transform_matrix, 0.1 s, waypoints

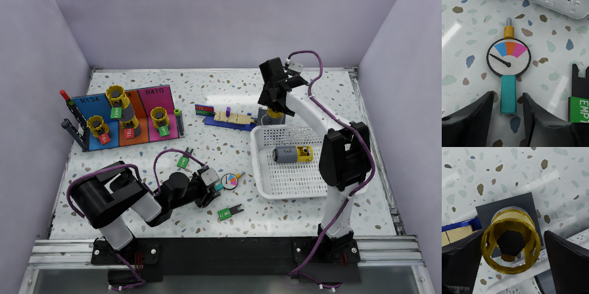R 463 -188 134, 58 -28 -77, -44 -90 0, 71. L 205 34 19, 47 -79 -39, -86 -51 1, 38. Camera -165 19 967, 49 -1 -87, -1 -100 0
right matrix: 0.689 -0.437 0.578 0.463 -0.337 -0.900 -0.278 -0.188 0.642 -0.003 -0.767 0.134; gripper: 0.071
left matrix: 0.206 -0.859 0.469 0.205 -0.335 -0.512 -0.791 0.034 0.919 0.005 -0.393 0.019; gripper: 0.038

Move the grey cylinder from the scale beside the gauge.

right matrix: 0.695 -0.423 0.582 0.467 -0.331 -0.906 -0.263 -0.187 0.639 -0.010 -0.770 0.134; gripper: 0.066
left matrix: 0.196 -0.859 0.472 0.205 -0.327 -0.511 -0.795 0.034 0.924 0.001 -0.381 0.021; gripper: 0.032
